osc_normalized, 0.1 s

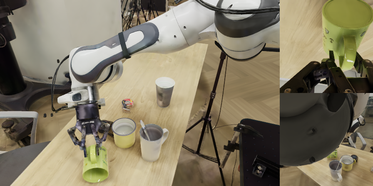R 640 24 104, -31 53 -79, -86 -51 0, 33. Camera 346 368 663, 27 -76 -59, -94 -34 0

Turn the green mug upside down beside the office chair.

[0.000, 0.000, 0.000, 0.000, 0.000, 0.000, 0.21]
